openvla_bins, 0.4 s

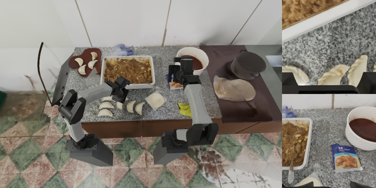R 216 -98 933, -7 -33 94, 100 -3 6, 73. L -148 58 1055, 11 20 97, 93 32 -17, 38. Camera 992, 2 -50 -87

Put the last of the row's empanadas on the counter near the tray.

128 128 128 128 128 128 252 128 129 129 128 128 128 124
